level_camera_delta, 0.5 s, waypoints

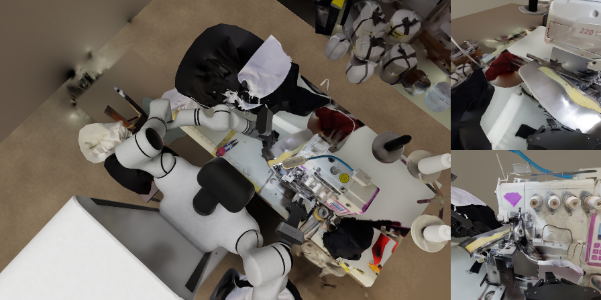R 302 1292 76, 43 35 83, 89 -1 -46, 0. L 205 1282 319, 67 74 -8, -12 1 -99, 0. Camera 1375, 0 98 21, 100 0 0

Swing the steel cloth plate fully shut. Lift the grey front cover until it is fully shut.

R520493521501500500500 L501501452498525495500
